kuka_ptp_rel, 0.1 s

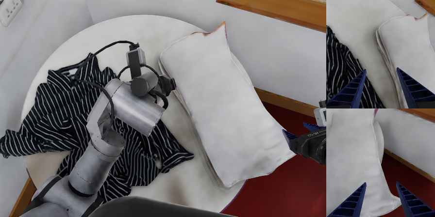R joints -5 -64 4 -106 -75 48 -105, 426 -326 149, 59 36 -72, 48 -88 -5, 64. L joints -31 1 -14 -105 -6 91 42, 483 75 155, 61 -4 -79, 32 -90 29, 64. Camera 143 -7 906, 34 6 -94, 18 -98 0

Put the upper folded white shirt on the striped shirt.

R: PTP_REL {A1 -2.53, A2 -0.27, A3 1.21, A4 3.76, A5 -3.04, A6 2.74, A7 -4.02}
R: GRIP(54.5)
L: PTP_REL {A1 -2.41, A2 0.11, A3 -0.74, A4 3.80, A5 1.05, A6 -0.19, A7 -3.97}
L: GRIP(54.3)
